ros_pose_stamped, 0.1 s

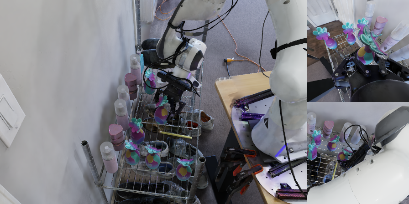R 358 -235 -97, 48 53 -70, 73 -68 -2, 63. Camera 448 477 856, -5 -64 -77, -100 8 -1
pose: {position: {x: 0.3580, y: -0.2346, z: -0.0971}, orientation: {x: -0.847, y: -0.365, z: -0.353, w: 0.162}}
gripper: {position: 0.0630}

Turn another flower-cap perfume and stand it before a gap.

pose: {position: {x: 0.3798, y: -0.1849, z: -0.1171}, orientation: {x: -0.853, y: -0.354, z: -0.354, w: 0.147}}
gripper: {position: 0.0233}
